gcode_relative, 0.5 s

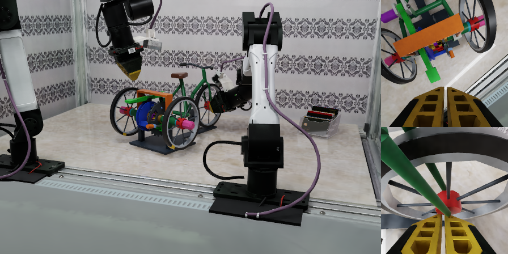R 491 -67 77, 34 79 -51, 91 -41 -3, 0. L 192 82 221, 20 -19 -96, -71 -71 0, 0. Camera -865 -412 398, 92 29 -27, 30 -95 1

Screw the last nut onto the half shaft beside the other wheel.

T1 G91 G1 X1.3 Y0.9 Z-0.6 A0.1 B0.0 C0.1 S0.0
